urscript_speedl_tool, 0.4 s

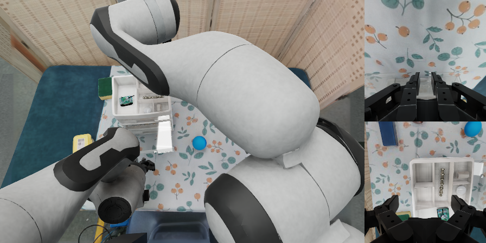R -119 545 442, -5 100 0, 6 0 -100, 85. L -169 743 160, -6 86 51, -100 -1 -10, 20. Camera 860, -1 91 40, 100 1 0

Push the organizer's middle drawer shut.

speedl(in_tool([-0.001, 0.000, -0.002, 0.00, 0.00, 0.00]), a=5) # right
rq_move(1) # right
speedl(in_tool([-0.002, -0.002, 0.000, 0.01, 0.01, 0.00]), a=5) # left
rq_move(195) # left
